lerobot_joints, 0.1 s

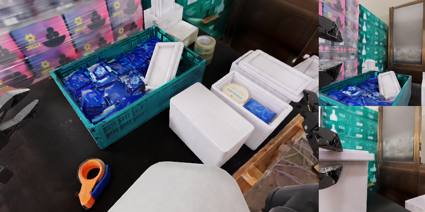R joints 70 -34 -44 -101 -162 -7 34, 177 -780 184, 76 -65 0, -1 -1 -100, 30. L joints -81 47 -84 -69 -13 -42 9, 621 57 362, 42 -91 0, 0 0 -100, 42. Camera 105 -3 804, 48 -37 -79, -61 -79 0
{"right_j1.pos": 69.7, "right_j2.pos": -34.3, "right_j3.pos": -43.8, "right_j4.pos": -101.0, "right_j5.pos": -161.6, "right_j6.pos": -6.9, "right_j7.pos": 33.8, "right_grip.pos": 33, "left_j1.pos": -80.7, "left_j2.pos": 47.4, "left_j3.pos": -83.7, "left_j4.pos": -68.6, "left_j5.pos": -13.0, "left_j6.pos": -42.2, "left_j7.pos": 8.6, "left_grip.pos": 46}

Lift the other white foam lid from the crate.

{"right_j1.pos": 69.4, "right_j2.pos": -33.7, "right_j3.pos": -44.1, "right_j4.pos": -100.5, "right_j5.pos": -161.4, "right_j6.pos": -6.2, "right_j7.pos": 33.8, "right_grip.pos": 39, "left_j1.pos": -80.7, "left_j2.pos": 47.4, "left_j3.pos": -83.7, "left_j4.pos": -68.6, "left_j5.pos": -13.0, "left_j6.pos": -42.2, "left_j7.pos": 8.6, "left_grip.pos": 46}
